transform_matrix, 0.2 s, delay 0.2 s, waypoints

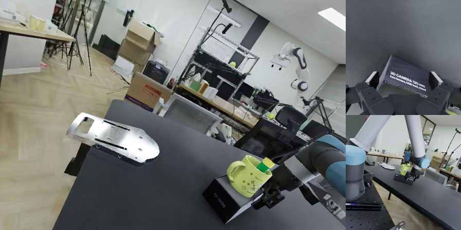R 531 120 45, 4 20 -98, -97 23 1, 85. Camera 6 495 339, 94 2 -33, 18 -86 48
matrix: -0.226 -0.973 0.040 0.531 -0.953 0.230 0.197 0.120 -0.201 0.007 -0.980 0.045; gripper: 0.085

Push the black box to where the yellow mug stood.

matrix: -0.226 -0.973 0.049 0.517 -0.952 0.231 0.201 0.146 -0.207 -0.001 -0.978 0.047
